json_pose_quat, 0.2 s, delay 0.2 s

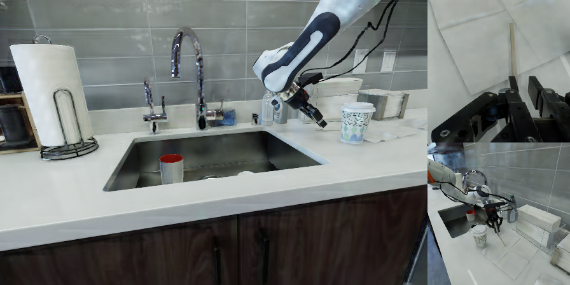R 622 -185 34, -38 -61 -69, -86 51 2, 20. Camera 123 531 231, 85 -43 -32, -46 -89 -4
{"arm": {"position": [0.622, -0.185, 0.034], "rotation": [0.344, 0.459, -0.798, 0.187], "gripper": 0.020}}

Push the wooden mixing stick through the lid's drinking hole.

{"arm": {"position": [0.626, -0.185, 0.013], "rotation": [0.334, 0.456, -0.803, 0.189]}}
